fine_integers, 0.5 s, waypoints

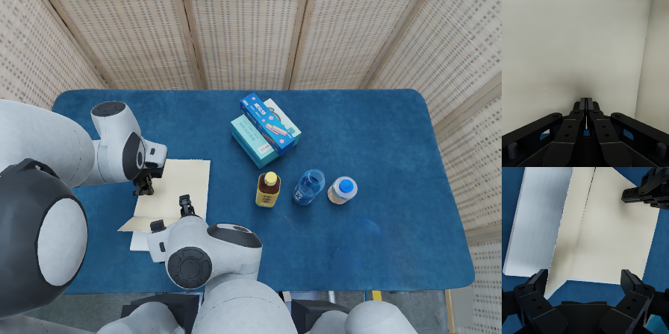R 292 166 88, 41 22 -89, 85 25 45, 85. L 385 319 28, -27 1 -96, -96 -4 27, 1. Camera 154 5 838, 37 0 -93, 5 -100 2
29235,16565,8757,16917,23160,6350,8494,38477,31949,2794,21224,-20369,-2983,139

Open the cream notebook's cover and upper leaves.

28235,15802,9095,19775,21937,5665,3050,37787,31817,891,21146,-20510,-2777,0
